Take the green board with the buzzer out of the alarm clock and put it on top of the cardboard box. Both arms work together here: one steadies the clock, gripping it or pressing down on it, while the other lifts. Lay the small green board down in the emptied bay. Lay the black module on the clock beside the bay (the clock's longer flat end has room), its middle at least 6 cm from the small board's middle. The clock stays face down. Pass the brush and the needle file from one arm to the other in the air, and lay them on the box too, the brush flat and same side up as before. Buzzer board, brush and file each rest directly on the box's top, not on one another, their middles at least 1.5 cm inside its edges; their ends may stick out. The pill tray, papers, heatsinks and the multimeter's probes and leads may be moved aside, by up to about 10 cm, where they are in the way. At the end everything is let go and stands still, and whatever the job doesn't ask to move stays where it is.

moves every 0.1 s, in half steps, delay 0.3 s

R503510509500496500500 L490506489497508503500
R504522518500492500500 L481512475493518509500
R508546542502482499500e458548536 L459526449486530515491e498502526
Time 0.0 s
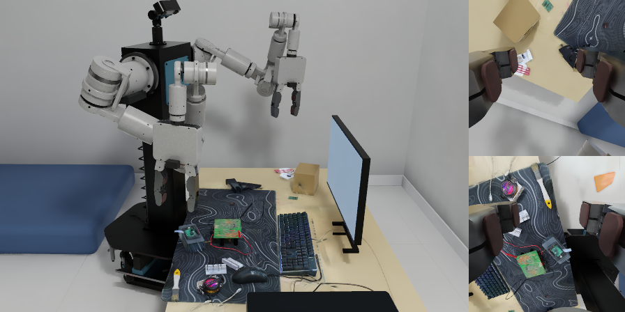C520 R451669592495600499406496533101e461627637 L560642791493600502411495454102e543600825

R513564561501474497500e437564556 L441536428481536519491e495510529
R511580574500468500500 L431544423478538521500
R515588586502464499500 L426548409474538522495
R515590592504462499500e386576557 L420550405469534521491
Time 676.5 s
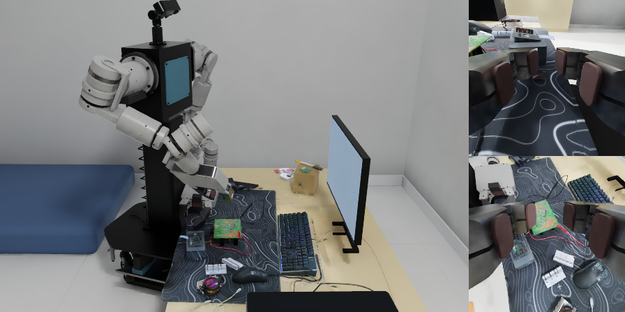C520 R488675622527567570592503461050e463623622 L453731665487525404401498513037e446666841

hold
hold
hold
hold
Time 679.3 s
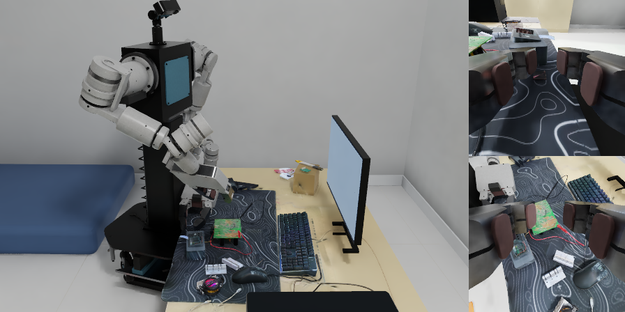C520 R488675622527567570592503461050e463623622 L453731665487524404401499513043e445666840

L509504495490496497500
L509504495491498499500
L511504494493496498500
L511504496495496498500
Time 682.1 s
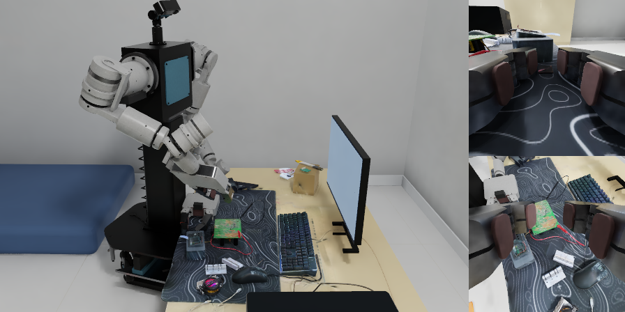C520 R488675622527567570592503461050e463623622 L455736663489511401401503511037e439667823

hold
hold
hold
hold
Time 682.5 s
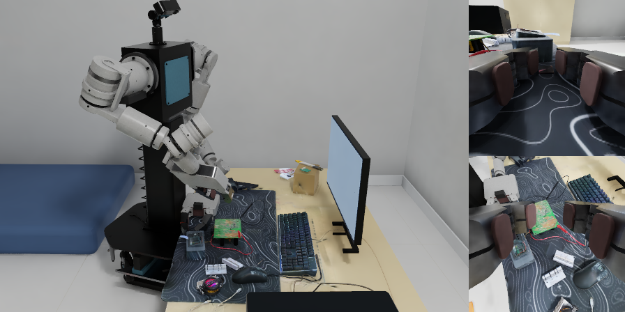C520 R488675622527567570592503461050e463623622 L455736663489511401401503511036e439667824

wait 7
L502500499500498500495
L502500499500498500495
hold
L503500501
hold
hold
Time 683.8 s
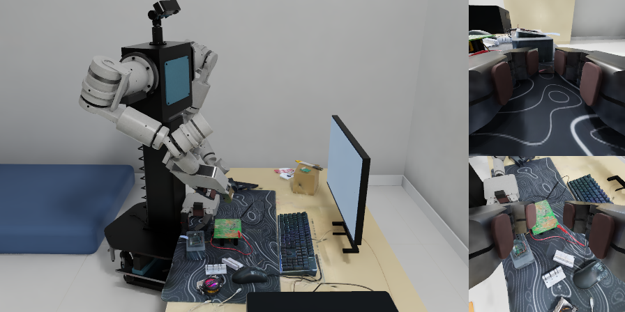C520 R488675622527567570592503461050e463623622 L455736663489512401401503511031e439667824

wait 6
L502500499498498501495
L502500499498498501495
hold
L500500500500500500500
L500500500
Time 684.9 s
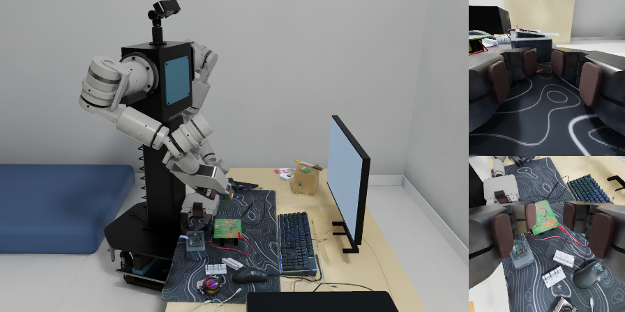C520 R488675622527567570592503461050e463623622 L454736662489511401401503512025e439667823

L499494498
L502494499
hold
L504498499
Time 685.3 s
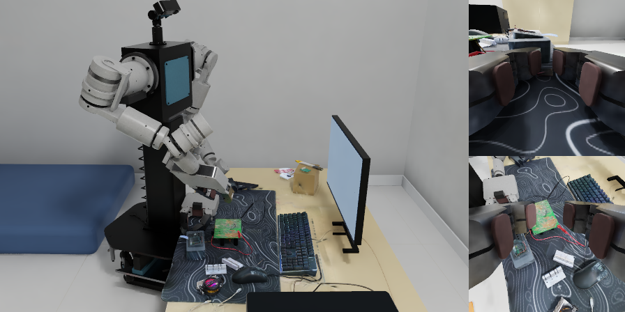C520 R488675622527567570592503461050e463623622 L454736662488512401401502512024e439667823

L504498499
hold
hold
hold
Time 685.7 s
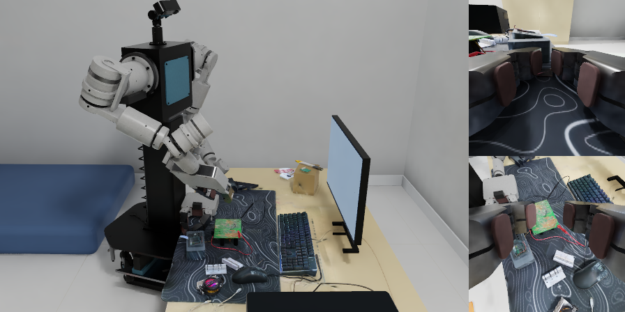C520 R488675622527567570592503461050e463623622 L453736662488512401401502512025e439667824

hold
hold
hold
hold
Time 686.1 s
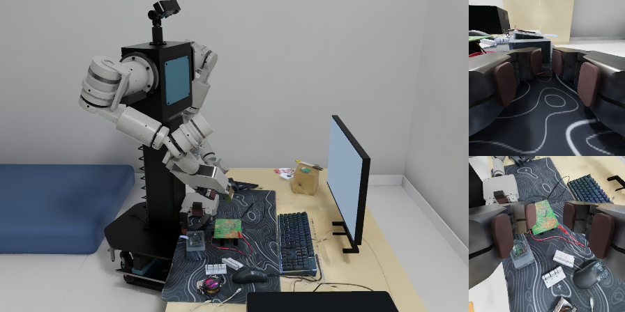C520 R488675622527567570592503461050e463623622 L454735662488511401401502512025e439667824

hold
hold
hold
hold
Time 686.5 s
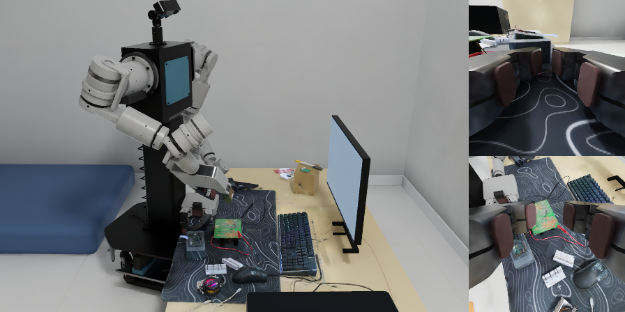C520 R488675622527567570592503461050e463623622 L454735662488511401401502512024e439667824

hold
hold
hold
hold
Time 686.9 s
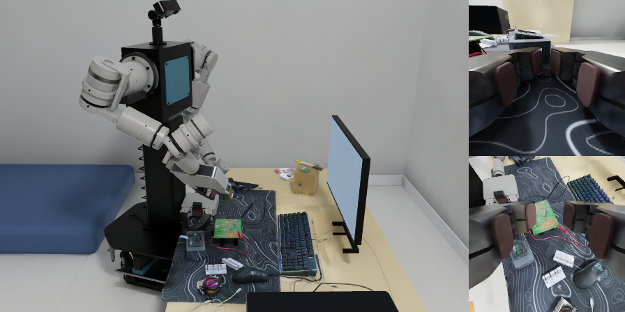C520 R488675622527567570592503461050e463623622 L454735662488511401401502512024e439667824

hold
hold
hold
hold
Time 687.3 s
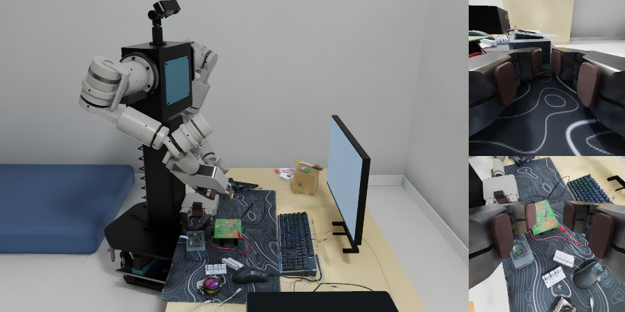C520 R488675622527567570592503461050e463623622 L454735662488511401401502512025e439667824

hold
hold
hold
hold
